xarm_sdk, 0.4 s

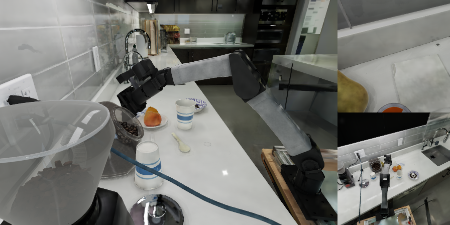R 600 -181 78, 80 -10 -59, -14 -99 -1, 45. Camera 342 484 420, 13 -90 -42, -99 -14 0
arm.set_servo_cartesian([599.5, -181.0, 77.9, -179.2, -53.6, -8.5])
arm.set_gripper_position(518)

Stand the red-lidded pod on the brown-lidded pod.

arm.set_servo_cartesian([596.8, -178.8, 72.5, -179.8, -53.2, -7.0])
arm.set_gripper_position(0)
